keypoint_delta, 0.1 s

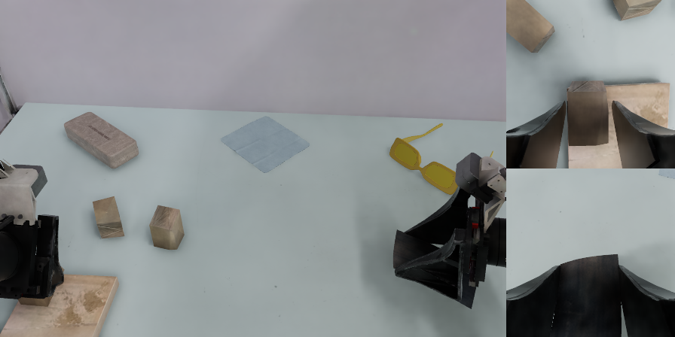R 214 468 362, -89 26 38, 39 1 92, 61. L -291 514 355, 6 71 70, 100 -1 -8, 51. Camera 565, 1 67 75, 100 -1 0

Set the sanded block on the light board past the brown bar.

R500500500507500516493500484 L500493497508503494499503497
